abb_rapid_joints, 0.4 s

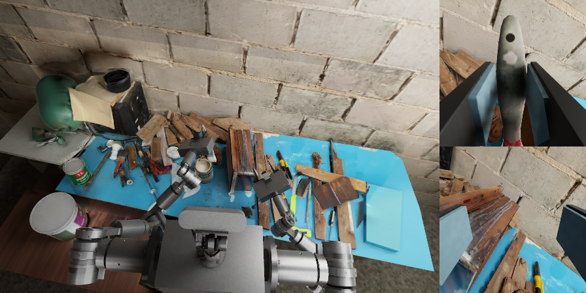R joints 106 -78 36 110 -38 -48 -151, 466 -202 317, 93 33 -14, 36 -83 43, 68. L joints -113 -115 136 -90 40 63 -59, 610 93 361, 92 -21 -32, -8 -92 38, 22. Camera -150 -22 1362, 57 2 -82, 6 -100 2
T_ROB_R: MoveAbsJ [106.3,-78.0,35.8,110.0,-38.0,-48.4,-150.6], vmax, fine, tool0;
T_ROB_R: g_MoveTo 68.5;
T_ROB_L: MoveAbsJ [-112.6,-114.5,136.0,-89.9,40.3,62.9,-59.0], vmax, fine, tool0;
T_ROB_L: g_MoveTo 22.3;

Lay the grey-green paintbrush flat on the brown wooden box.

T_ROB_R: MoveAbsJ [119.5,-91.0,26.2,95.2,-40.1,-51.9,-146.6], vmax, fine, tool0;
T_ROB_R: g_MoveTo 68.6;
T_ROB_L: MoveAbsJ [-140.6,-115.3,139.9,-68.5,15.8,84.5,-88.4], vmax, fine, tool0;
T_ROB_L: g_MoveTo 0.0;
